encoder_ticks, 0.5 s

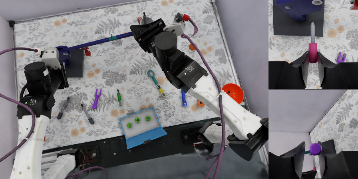R joints 33 89 81 -10 20 75, 428 -54 323, 94 20 -29, -18 -42 -89, 26. L joints -6 78 65 -34 0 2, 358 272 179, 69 -6 -72, -12 -99 -3, 17. Camera 116 9 883, 18 -3 -98, -18 -98 0
2425,3057,2968,1930,2277,2903,26,1978,2934,2789,1665,2047,2073,17

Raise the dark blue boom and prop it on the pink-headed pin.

2481,3155,3234,1764,2343,2821,26,1983,2958,2812,1694,2081,2080,0
